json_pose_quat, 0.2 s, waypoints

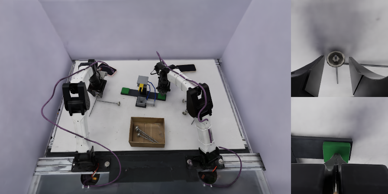R 425 -105 42, 26 -3 -97, -17 -99 -2, 0. L 437 328 21, 6 -2 -100, -25 -97 1, 49. Camera -158 15 926, 53 -1 -85, -2 -100 0
{"right": {"position": [0.425, -0.105, 0.042], "rotation": [0.003, 0.988, -0.085, 0.132], "gripper": 0.000}, "left": {"position": [0.437, 0.328, 0.021], "rotation": [0.009, 0.992, -0.124, 0.031], "gripper": 0.049}}

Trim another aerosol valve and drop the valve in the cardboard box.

{"right": {"position": [0.425, -0.105, 0.031], "rotation": [0.006, 0.988, -0.085, 0.128]}, "left": {"position": [0.438, 0.329, 0.019], "rotation": [0.005, 0.992, -0.126, 0.033]}}
